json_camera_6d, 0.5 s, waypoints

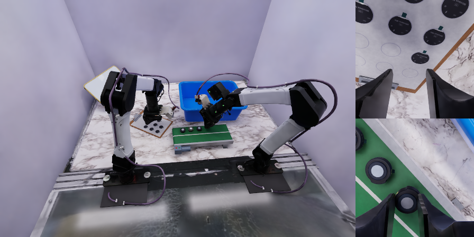R 156 28 892, -47 39 80, 57 -56 61, 27. L -162 9 957, 2 71 70, -10 70 -71, 40. Camera 710, 0 -73 -68
{"right": {"position": [0.156, 0.028, 0.892], "rotation": [-0.675, -0.737, -0.041, 0.570, -0.556, 0.605], "gripper": 0.027}, "left": {"position": [-0.162, 0.009, 0.957], "rotation": [0.995, 0.055, -0.084, -0.099, 0.698, -0.709], "gripper": 0.040}}

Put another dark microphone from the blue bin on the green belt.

{"right": {"position": [0.156, 0.036, 0.898], "rotation": [-0.672, -0.740, -0.033, 0.577, -0.551, 0.603], "gripper": 0.015}, "left": {"position": [-0.177, 0.023, 0.957], "rotation": [0.997, 0.064, -0.053, -0.082, 0.668, -0.740], "gripper": 0.040}}
